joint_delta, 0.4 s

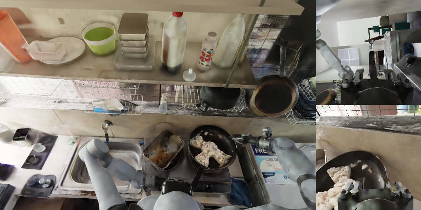R joints -78 -34 14 84 109 -9 -55, 525 -424 300, 56 56 -61, 54 -81 -23, 40. L joints 148 55 -60 -119 33 10 -55, 233 -113 212, -4 -100 7, 8 -7 -99, 50. Camera -84 54 1257, 67 2 -74, 5 -100 1

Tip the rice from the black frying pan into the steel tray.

R462493532481476533520501 L500500499501500500499502
